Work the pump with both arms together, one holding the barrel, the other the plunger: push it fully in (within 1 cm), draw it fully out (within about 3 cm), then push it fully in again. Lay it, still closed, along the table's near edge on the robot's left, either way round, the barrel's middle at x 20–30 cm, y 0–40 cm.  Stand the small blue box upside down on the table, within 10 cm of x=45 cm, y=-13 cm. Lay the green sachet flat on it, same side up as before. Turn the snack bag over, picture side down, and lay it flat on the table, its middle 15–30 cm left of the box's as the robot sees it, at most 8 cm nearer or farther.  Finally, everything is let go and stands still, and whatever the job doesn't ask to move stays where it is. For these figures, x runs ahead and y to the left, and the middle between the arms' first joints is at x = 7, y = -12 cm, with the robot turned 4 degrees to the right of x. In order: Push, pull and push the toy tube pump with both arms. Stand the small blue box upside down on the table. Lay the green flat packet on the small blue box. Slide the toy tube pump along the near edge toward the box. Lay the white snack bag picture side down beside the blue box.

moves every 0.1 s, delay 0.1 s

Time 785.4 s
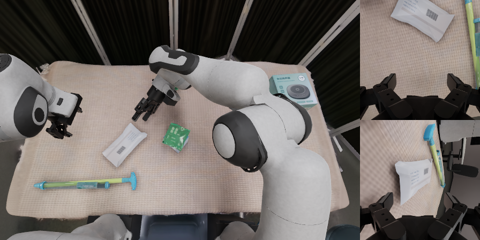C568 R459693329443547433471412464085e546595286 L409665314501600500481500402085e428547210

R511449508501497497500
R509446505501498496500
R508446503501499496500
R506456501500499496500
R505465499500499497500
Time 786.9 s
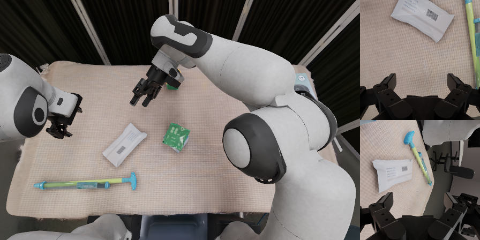C568 R462667333445548432470412462085e548585281 L409665314501600500481500402085e428547210

R501502499
hold
hold
hold
hold
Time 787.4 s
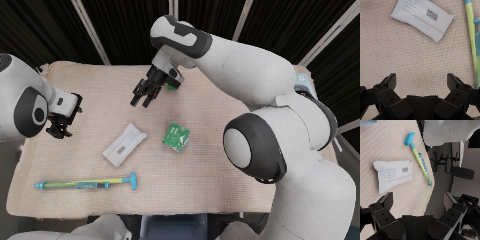C568 R462668332445548432470413462085e548585281 L409665314501600500481500402085e428547210

hold
hold
hold
hold
hold
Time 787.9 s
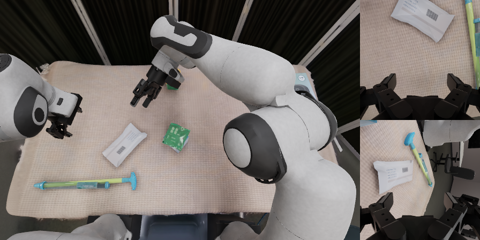C568 R462668332445548432470413462085e548585281 L409665314501600500481500402085e428547210

hold
hold
hold
hold
hold
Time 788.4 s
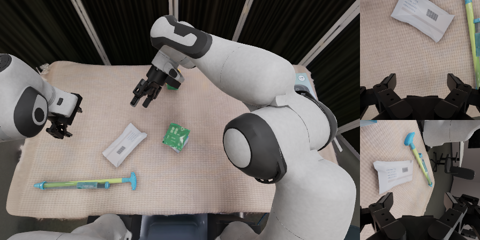C568 R462668332445548432470413462085e548585281 L409665314501600500481500402085e428547210

done
